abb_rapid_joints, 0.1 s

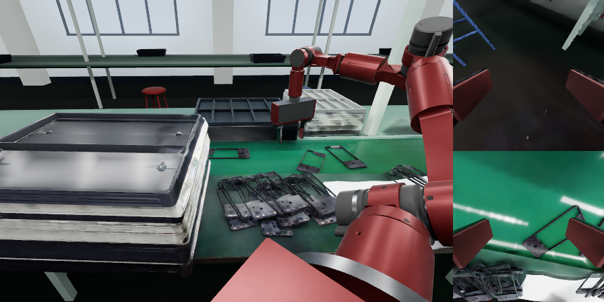R joints 54 30 -58 -63 113 96 20, 388 -771 80, -4 -3 -100, -48 -88 4, 92. L joints -80 -90 105 -102 16 45 -19, 575 406 -357, 75 -2 -66, -2 -100 1, 91. Torso joints 270. Base. Head -48 30. Camera 67 -39 456, 58 -64 -50, -74 -67 0
T_ROB_R: MoveAbsJ [54.2,30.3,-58.4,-63.4,113.3,95.9,19.8], vmax, fine, tool0;
T_ROB_R: g_MoveTo 91.9;
T_ROB_L: MoveAbsJ [-80.3,-89.8,104.8,-101.7,16.4,45.1,-19.3], vmax, fine, tool0;
T_ROB_L: g_MoveTo 91.5;
Set_torso [270.1];
Set_base [0.0,0.0,0.0];
Set_head [-48.0,30.0];

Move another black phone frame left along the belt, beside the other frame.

T_ROB_R: MoveAbsJ [59.1,25.7,-58.6,-66.7,109.4,98.5,31.1], vmax, fine, tool0;
T_ROB_R: g_MoveTo 91.8;
T_ROB_L: g_MoveTo 91.4;
